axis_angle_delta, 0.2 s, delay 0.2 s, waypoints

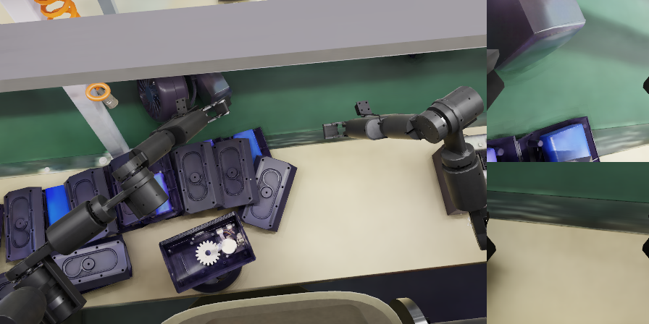R 498 -246 142, 41 21 -89, 14 -98 -17, 78. L 585 56 144, 63 -49 -60, -9 -82 57, 77. Camera 60 37 1232, 32 -3 -95, -10 -99 0

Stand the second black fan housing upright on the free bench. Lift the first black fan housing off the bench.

right position: 3.2 9.9 -1.0; rotation: 0.33 -0.94 0.09 15.3
left position: -6.0 4.9 -0.7; rotation: -0.14 -0.44 -0.89 17.5; gripper: 7.1
